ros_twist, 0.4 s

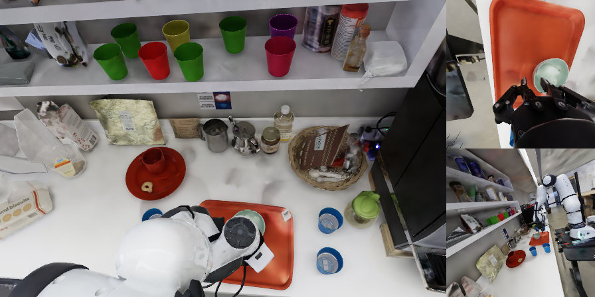R 399 -157 90, 19 0 -98, 98 1 19, 42. Camera 138 -199 1029, 56 12 -82, 7 -99 -11

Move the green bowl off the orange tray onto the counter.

twist: {linear: {x: 0.000, y: -0.001, z: 0.001}, angular: {x: 0.00, y: 0.00, z: 0.00}}
gripper: {position: 0.042}
